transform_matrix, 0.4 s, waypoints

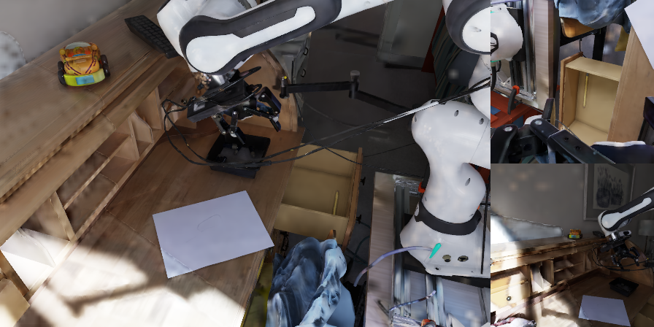R 435 36 287, -51 -12 -85, 85 7 -52, 83. Camera 266 716 803, 22 -73 -65, -96 -29 0
matrix: -0.124 0.853 -0.507 0.435 0.990 0.070 -0.123 0.036 -0.070 -0.517 -0.853 0.287; gripper: 0.083

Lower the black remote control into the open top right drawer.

matrix: -0.422 0.840 -0.341 0.514 0.901 0.349 -0.256 0.053 -0.096 -0.415 -0.905 0.460
